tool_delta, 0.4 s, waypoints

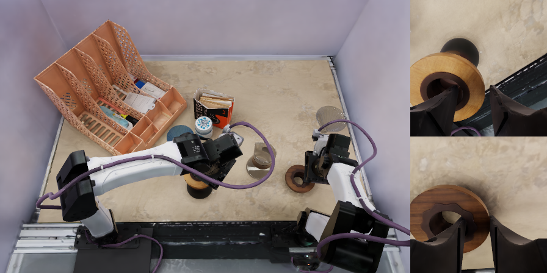R 364 937 355, 3 92 38, 99 1 -10, 31. L 17 818 314, 23 92 32, 80 1 -60, 44. Camera 966, 0 88 48, 100 0 0

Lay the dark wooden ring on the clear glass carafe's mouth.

R542500411500501498469 L528470442502506480501
